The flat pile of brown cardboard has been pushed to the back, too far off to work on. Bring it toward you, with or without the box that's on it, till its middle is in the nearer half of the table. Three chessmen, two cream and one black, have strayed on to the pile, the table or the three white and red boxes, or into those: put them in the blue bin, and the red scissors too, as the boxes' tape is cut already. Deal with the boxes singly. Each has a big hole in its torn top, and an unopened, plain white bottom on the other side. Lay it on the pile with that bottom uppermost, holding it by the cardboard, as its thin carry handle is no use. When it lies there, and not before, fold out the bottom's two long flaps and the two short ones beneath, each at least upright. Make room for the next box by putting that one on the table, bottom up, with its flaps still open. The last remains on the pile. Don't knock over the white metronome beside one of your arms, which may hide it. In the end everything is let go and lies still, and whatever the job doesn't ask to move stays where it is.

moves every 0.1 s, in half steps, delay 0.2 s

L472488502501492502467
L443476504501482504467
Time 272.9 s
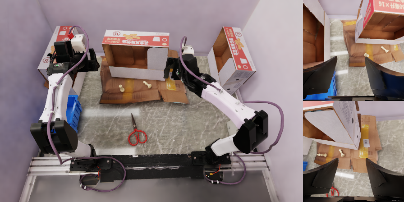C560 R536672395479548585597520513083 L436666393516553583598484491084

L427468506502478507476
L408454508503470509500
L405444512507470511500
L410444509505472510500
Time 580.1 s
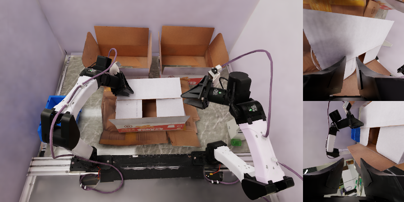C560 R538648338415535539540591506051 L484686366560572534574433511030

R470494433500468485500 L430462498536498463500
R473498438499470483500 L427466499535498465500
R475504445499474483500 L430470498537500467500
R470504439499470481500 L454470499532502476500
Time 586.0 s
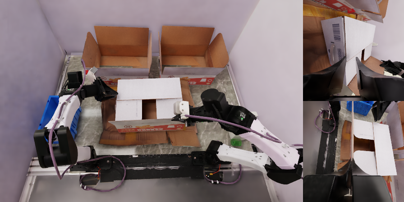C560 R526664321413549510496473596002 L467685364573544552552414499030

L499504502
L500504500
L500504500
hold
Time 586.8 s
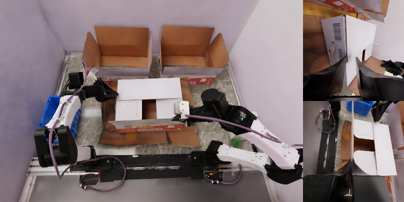C560 R526664321413549510496473596002 L467686364574544551551414500030

L504506499
L510510501
L514516502
L515514505
L511508505
L510504503
L510496501
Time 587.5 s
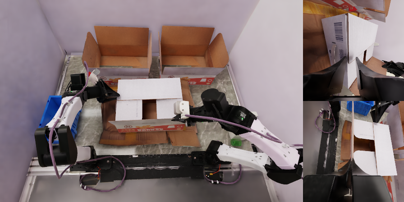C560 R527664321413549510496473596002 L468689364573544552552415500030

L513490500
L515484498
L518476497
L518468497
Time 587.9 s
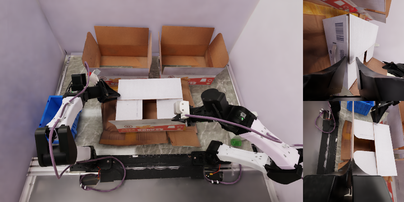C560 R527664321413549510496474596002 L469689364573545552552415500030

L518458495501504496500
L518446495504506495500
L519438493504506495500
L517440492504506493500
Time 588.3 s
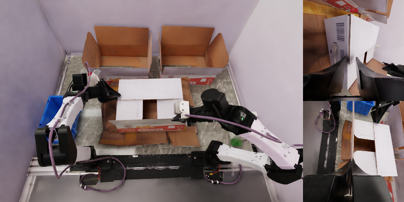C560 R527664321414549510496474596002 L469689364571547552554416502030

L517442492506508493500
L517446492507508492500
L517448492509508492500
L517450492509508492500
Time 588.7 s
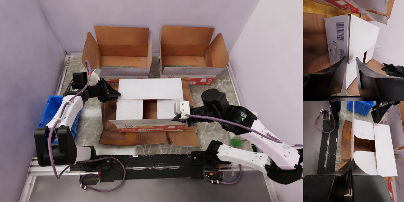C560 R527664321413549510496474596002 L469688364570548552554416505030

L517450492509508492500
L516452494509508492500
L514464494509508492500
L498492499
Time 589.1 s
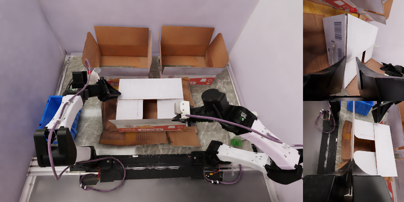C560 R527664321413549510496474596002 L471685364572546552553415502031

L491514503
L490518505497496503500
L492518506497496503500
L490518505497496503500
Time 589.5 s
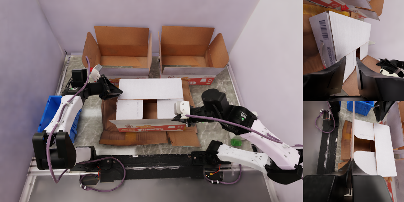C560 R527664321413549510496474596002 L473679363576542550550413497031

L492518506497496503500
L492516506497496503500
L493514504
L493512502
L496510501
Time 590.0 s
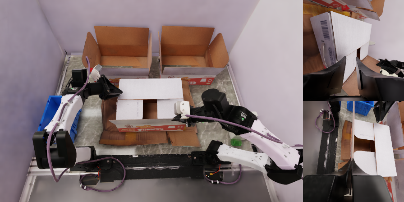C560 R527664321413549510496473596002 L472680363576542550550413498031

L498508499
hold
hold
hold
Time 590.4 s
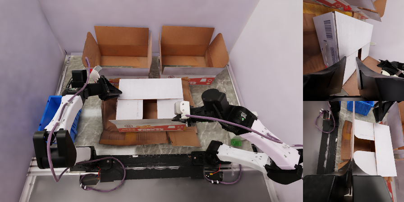C560 R527664321413549510496473596002 L472682363574544551551414500031

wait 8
L489498501
L481500501498502499500
L474502503
L479500500
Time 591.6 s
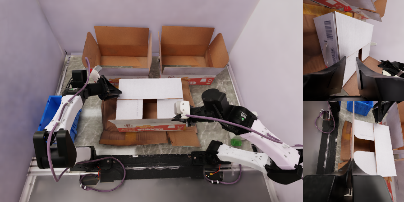C560 R527664321413549510496473596002 L471682364574544551552414499031

L486494498497506497500
L488488499497508495500
L485484500499508496500
L484482504500508494500
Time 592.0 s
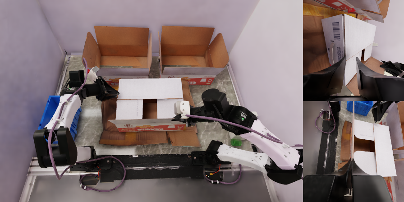C560 R527664321413549510496473596002 L468685364573546551553415500031

L485480502500508494500
L492480500500506494500
L498478499500506494500
L502478499500506494500
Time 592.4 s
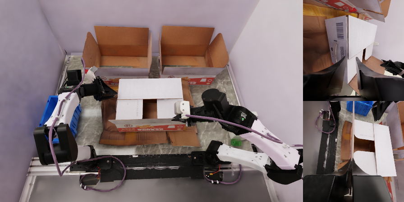C560 R527664321413548510496473596002 L465685364573546550553415500031

L502478501500504494500
L502476501500504494500
L501476502500504494500
L501480502502504494500
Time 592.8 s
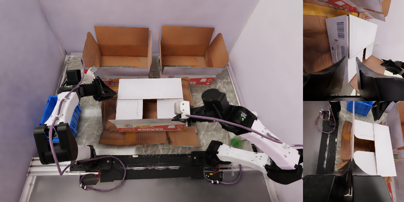C560 R527664321413548510496473596002 L465685364574546549553415500031

L502488501
hold
hold
hold
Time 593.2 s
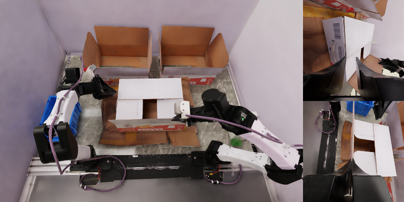C560 R527664321413548510496473596002 L465682364576544548551414499031

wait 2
L503508503
L508514502
L512518503
L514520502
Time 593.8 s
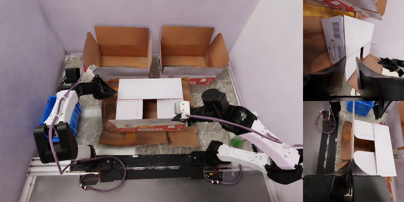C560 R527664321413548510496473596002 L465682364576544548550414499031

L516528501
L521532498
L522534496
L517530499
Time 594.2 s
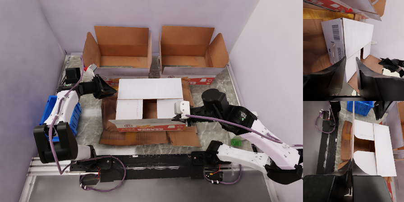C560 R527664321413548510496473596002 L466682365576542549550414496031

L511528499495496503500
L506524500495494503500
L505526497494496505500
L506526495494496505500
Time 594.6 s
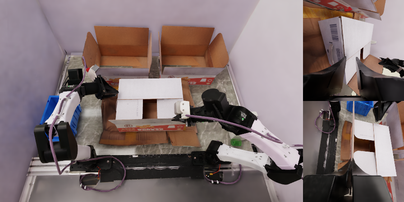C560 R527664321413548510496473596002 L467683365577541548549413496031

L506524495494496505500
L505522497495496503500
L502512499
L499502502
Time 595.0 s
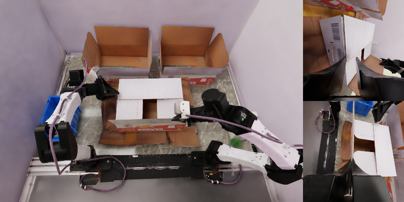C560 R527664321413548510496473596002 L468686364576543548550413498031

hold
L500496500
L501496498
L501496498
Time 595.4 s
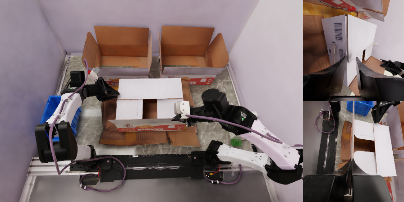C560 R527664321413548510496473596002 L468687365575544549551414500031

L501496498
L501496498
L501496498
hold
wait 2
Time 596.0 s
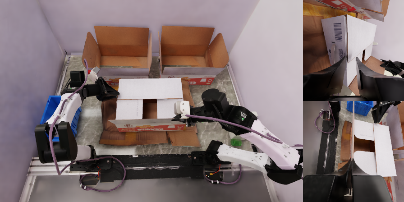C560 R527664321413548510496473596002 L468687365575544549551414500031

hold
L502498499
L502496499
L502496499
L502496499
L507500498
L511504499
L513506500
L512512501
L509516505
L509518505
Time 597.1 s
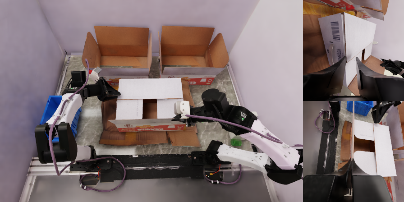C560 R527664321413549510496473596002 L470686364576544548550414499031

L505516504
L503516503
L503516503
L504516501
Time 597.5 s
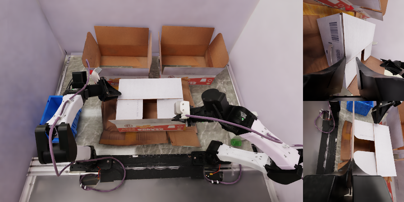C560 R527664321413549510496473596002 L470687365576542549550413498031

L504516501
L504516501
L502516499
L502514499
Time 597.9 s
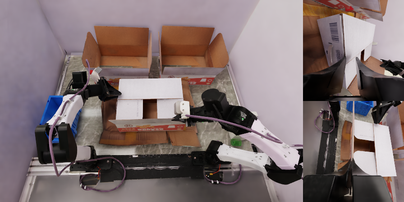C560 R527664321413549510496473596002 L470687365576542550550413498031

L501514498
L501514496
L501514496
L501514496
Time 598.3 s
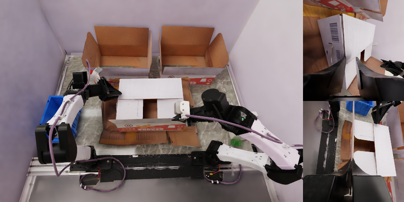C560 R527664321413549511496473596002 L471687365576542550550413497030

L501514496
L501514496
L501514496
L501514496
L501514496
L503508497
L506502495
L507496496
L510490495
L512480495
L512472493
L512464493494504498500
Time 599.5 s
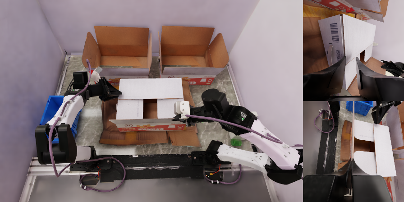C560 R527664321413549511496473596002 L471687365574543551551414498030

L513454491497504497500
L513456491497504495500
L511460493500504494500
L500458500504502495500
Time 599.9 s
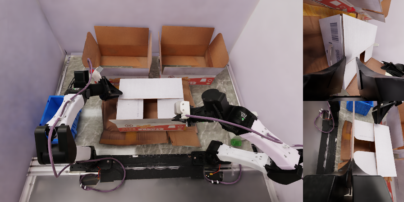C560 R527664321413549510496473596002 L472686365573546550553415500030

L497458503506502495500
L496458505506502495500
L496458507507502496500
L496462507507502496500
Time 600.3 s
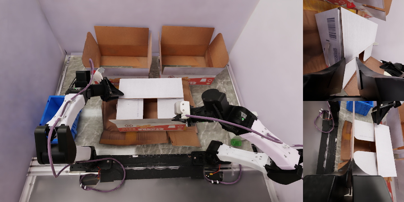C560 R527664321413549510496473596002 L473686364574547548553415502030

L497472503507502496500
L498484499505502497500
L498492499
L498496499
